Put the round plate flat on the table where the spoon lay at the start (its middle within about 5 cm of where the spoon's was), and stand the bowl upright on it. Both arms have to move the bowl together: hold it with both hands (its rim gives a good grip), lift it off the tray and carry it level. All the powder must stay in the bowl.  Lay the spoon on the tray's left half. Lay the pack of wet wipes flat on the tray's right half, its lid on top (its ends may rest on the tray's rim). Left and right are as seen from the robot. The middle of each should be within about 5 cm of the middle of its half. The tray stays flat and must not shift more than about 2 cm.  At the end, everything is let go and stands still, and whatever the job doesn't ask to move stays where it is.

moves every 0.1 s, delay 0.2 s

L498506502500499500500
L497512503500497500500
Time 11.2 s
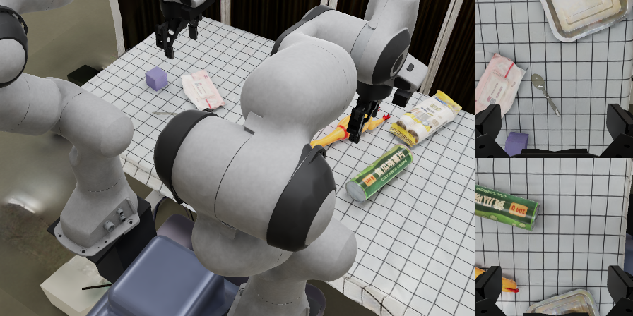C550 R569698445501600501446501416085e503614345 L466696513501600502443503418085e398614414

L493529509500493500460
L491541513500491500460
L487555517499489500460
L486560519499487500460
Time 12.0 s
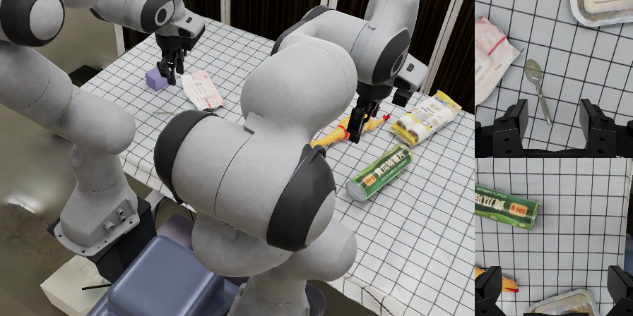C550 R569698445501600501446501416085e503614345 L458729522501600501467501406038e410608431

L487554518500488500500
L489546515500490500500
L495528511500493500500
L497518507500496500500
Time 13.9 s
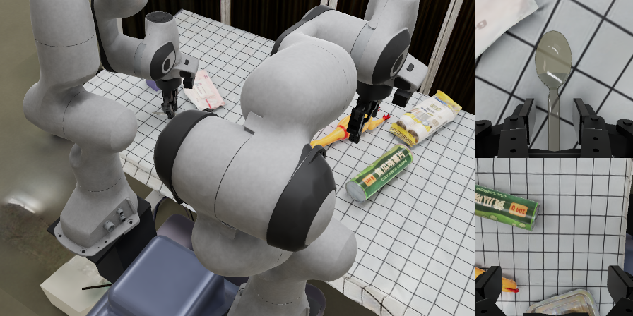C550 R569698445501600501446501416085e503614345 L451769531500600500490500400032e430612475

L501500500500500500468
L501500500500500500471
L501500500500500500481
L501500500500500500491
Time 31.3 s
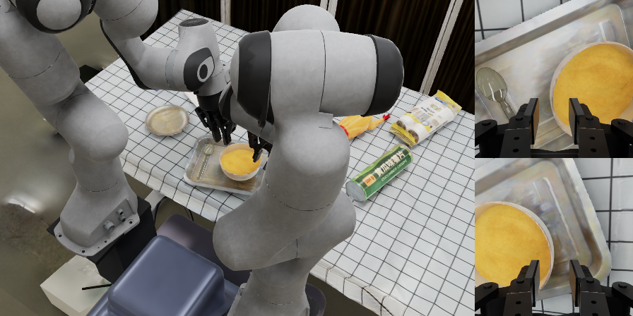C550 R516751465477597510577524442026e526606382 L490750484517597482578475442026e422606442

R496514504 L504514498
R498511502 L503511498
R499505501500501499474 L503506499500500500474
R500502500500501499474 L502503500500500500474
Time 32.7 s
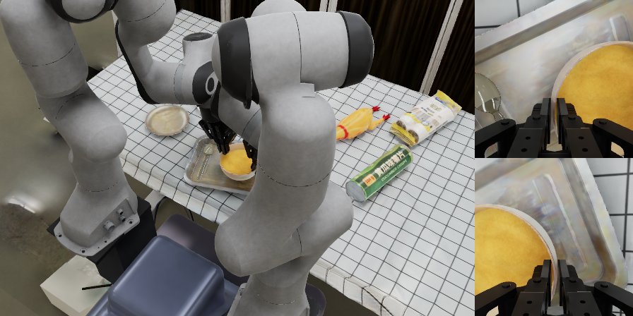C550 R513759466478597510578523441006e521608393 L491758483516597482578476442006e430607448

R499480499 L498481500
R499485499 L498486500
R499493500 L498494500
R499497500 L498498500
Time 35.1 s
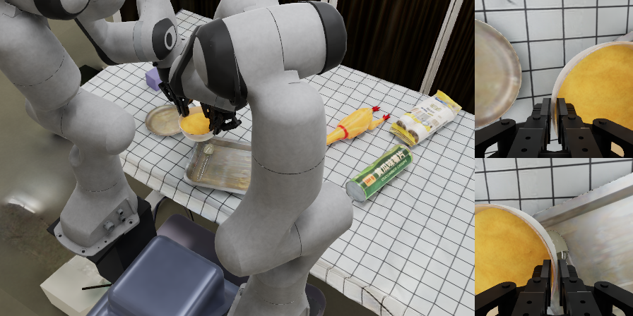C550 R483747494478597510578524442006e512611402 L461747510516597482578476442005e417606443

R462507535 L462505536
R462509535 L461507536
R469515530 L468512530
R475519524 L475516525
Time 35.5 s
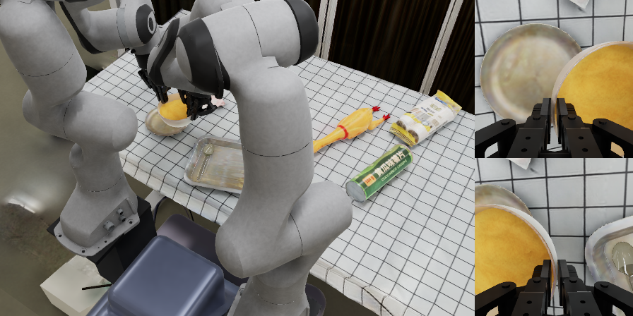C550 R467748508477597510578524442006e505617413 L445749524516597482578476442005e418606453

R490520511 L489517512
R497518504 L497515505
R502514499 L501511500
R501513500 L500510501
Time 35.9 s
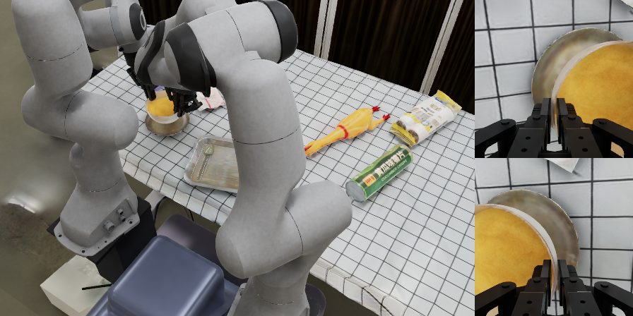C550 R458755516478597509578524441006e499624422 L436755532516597481578476442005e420608464

R500510500500500500516 L499507502500500500516
R500506501500500500516 L499503502500500500516
R500503501500500500515 L500500502500500500516
R497503498500500500507 L501499502500500500507
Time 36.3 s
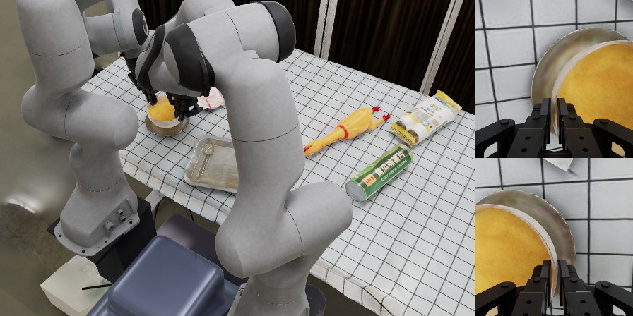C550 R459758516478597510577524441011e499626423 L436758532516597481578476442011e422609467

R495503497 L502499502
R496503497 L501500502
R498503499 L501500501
R499502500
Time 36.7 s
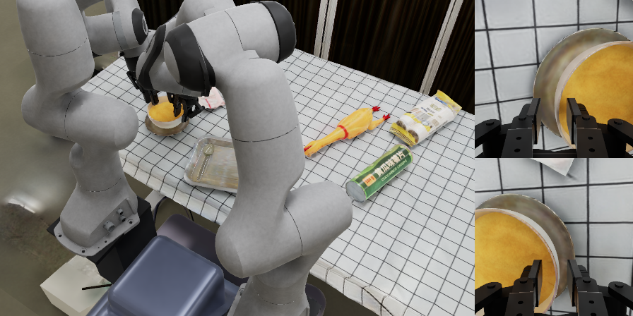C550 R459758516478597510577524441022e499626423 L436758532516597481578476442022e422609467

hold
hold
hold
hold
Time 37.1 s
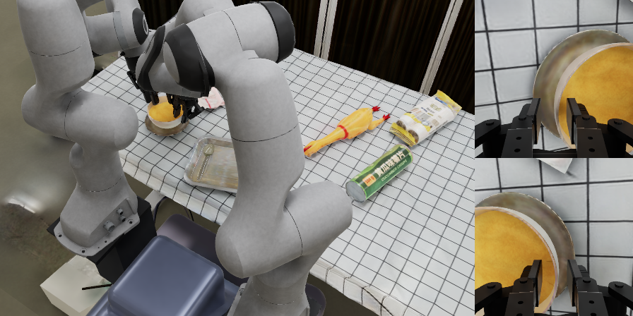C550 R459759516478597510577524441022e499625423 L437758532516597481578476442022e422609467

hold
R501494499 L499494501
R503487499 L498488502
R516478490 L504477507501494501500
R529475482 L510472510501488503500
R546479470 L524480516502478505540
R555485465 L533492519502469506540
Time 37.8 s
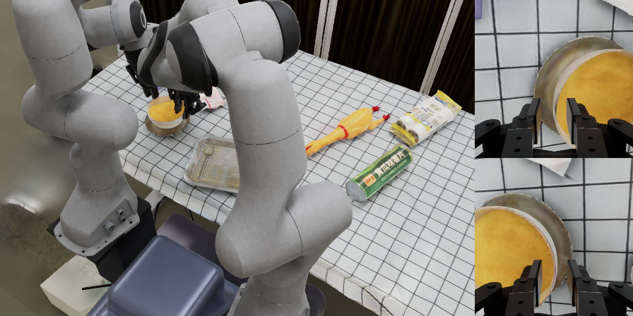C550 R462753514478597510577524441022e501622419 L437752535516597483582477448022e421608464

R560489462 L538501521503466505540
R558489463 L537502522503466504540
R555489464 L535502523504467503540
R556490463 L536504523504467502532
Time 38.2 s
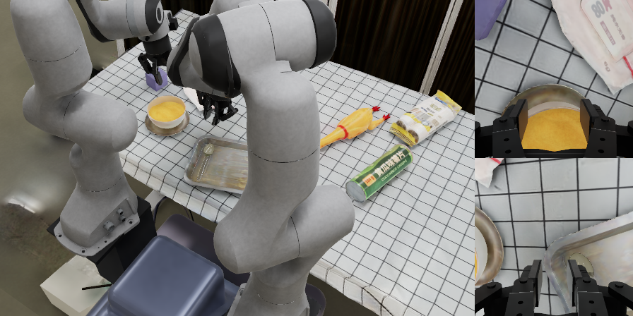C550 R488746499478597510577524441022e513612405 L453748544514599494599485496053e424608464

R558489463 L532509520503471501523
R558489463 L526511517503475501513
R557490463 L514513511502485501500
R556490463 L508513505501493500500
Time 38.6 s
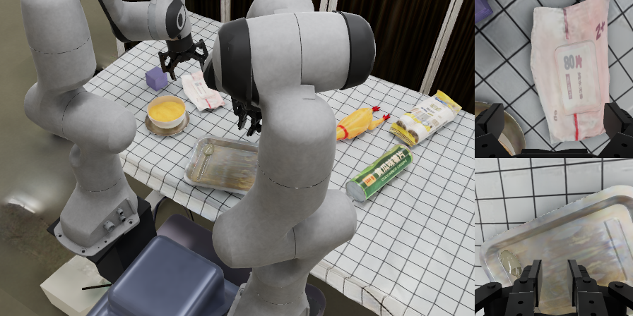C550 R509742486478597511577524441022e521607391 L465750551513599504593487534083e429610469

R549491467 L501507502500497499500
R543492471 L500502502
R528495481
R517497488
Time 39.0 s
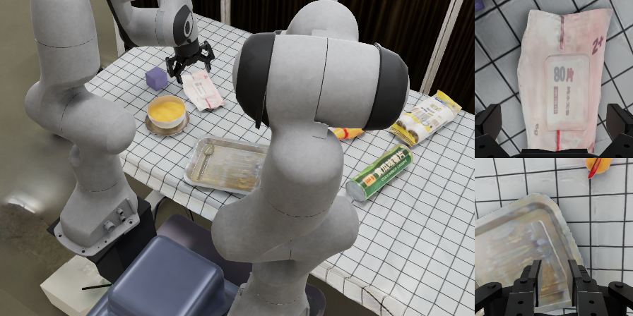C550 R531738472478597511577524441022e528606376 L468754553512599506589487544084e432612473

R505499495
R502500497
R500500498
hold
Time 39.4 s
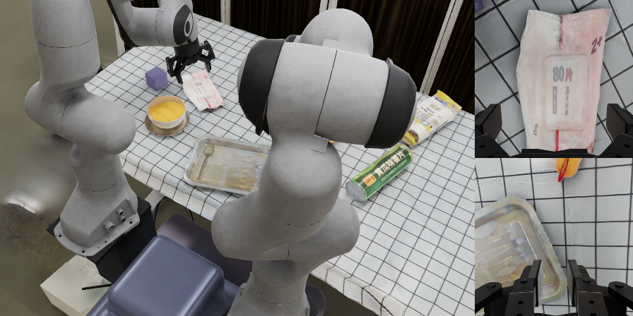C550 R538737469478597511577524441022e529606372 L468754553512599506589486544084e432612473

hold
hold
hold
hold
hold
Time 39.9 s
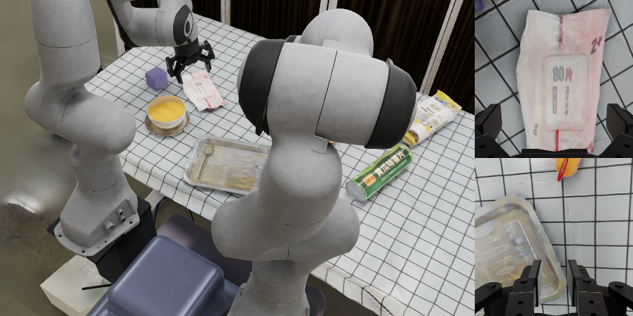C550 R538737468478597510577524441022e529606371 L468754553512599506589486544084e432612473

hold
L501507500
L502514501
L504527502
L505534503500499501500
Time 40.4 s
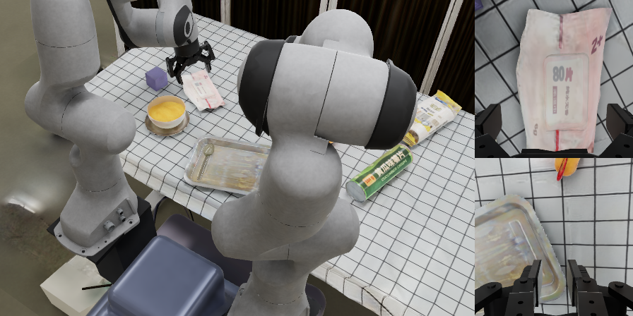C550 R538737468478597510577524441022e529606371 L468757553512599506589486544084e433614476

L506530503
L506520504
L505510504
L503509503
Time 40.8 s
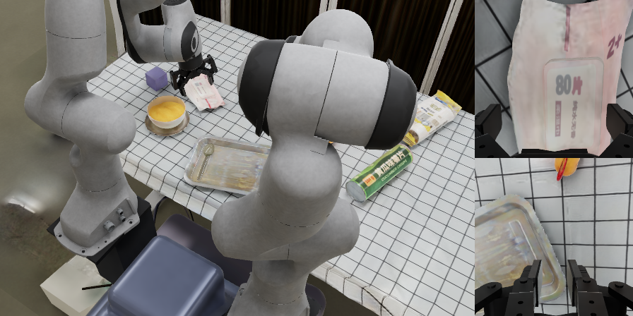C550 R538737468478597510577524441022e529606371 L470768553511599506589487544084e438618483

L502507502
L502504502
L501501501500500500473
L500501501500500500473
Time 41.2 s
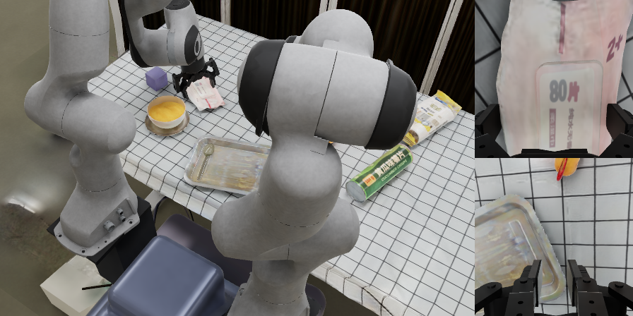C550 R538737468478597510577524441022e529606371 L471770554512599506589487544084e439620486

L500501500500500500476
L500503499500500500486
L500503499500500500486
L500503499500500500486
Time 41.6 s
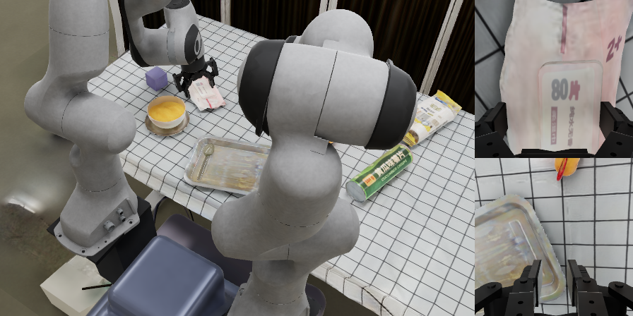C550 R538737468478597510577524441022e529606371 L471770555512599507589486544072e439620486

L500497499
L500492499
L500478499
L500467500
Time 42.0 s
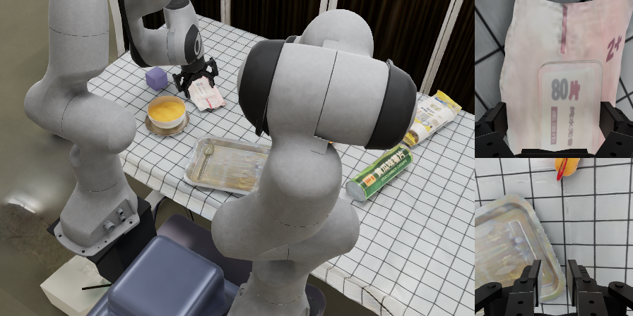C550 R538737468478597510577524441022e529606371 L471769554512599507589486544072e438619484

L500471500
L499482499
L499495500
L500498500
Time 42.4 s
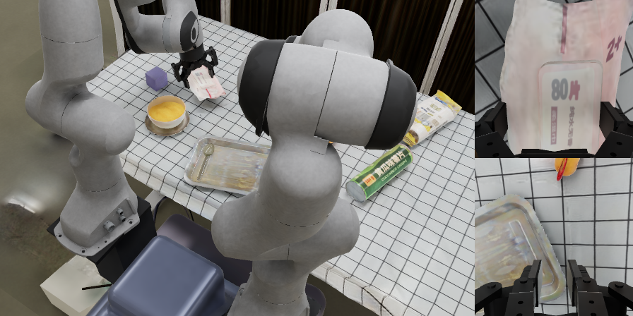C550 R538737468478597510577524441022e529606371 L471759554512599507589486544072e436615478

hold
hold
hold
hold
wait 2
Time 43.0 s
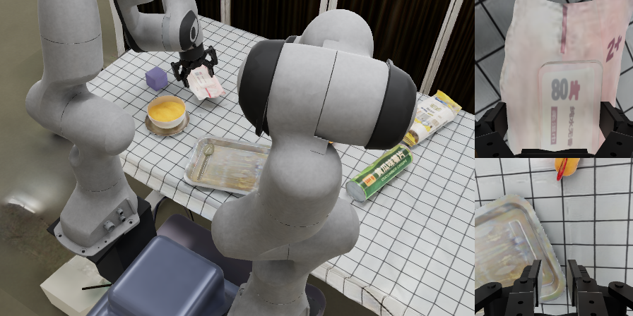C550 R538737468478597510577524441022e529606371 L471759554512599507589486544072e435614477

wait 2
L503500494500502500490
L506500487500503500490
L513500470500506500490
L518500459500509500490
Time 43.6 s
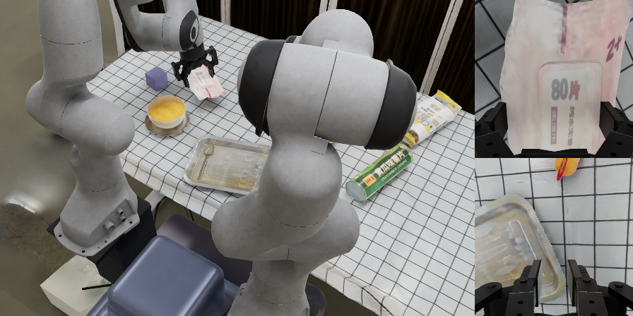C550 R538737468478597510577524441022e529606371 L472758553512599506589487543072e435614476

L523500448500512500490
L524500446500513500490
L524500445500513500490
L524500445500513500490
